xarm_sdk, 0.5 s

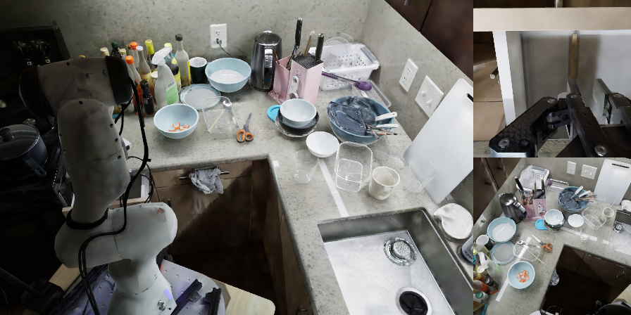R 332 319 -36, 0 -1 -100, -49 87 0, 23. Camera -285 -382 1015, 64 24 -73, 35 -94 0
arm.set_servo_cartesian([331.6, 319.0, -36.0, -179.8, -0.3, -150.8])
arm.set_gripper_position(216)

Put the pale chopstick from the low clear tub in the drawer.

arm.set_servo_cartesian([364.7, 273.1, 108.4, -180.2, -1.0, -150.4])
arm.set_gripper_position(228)
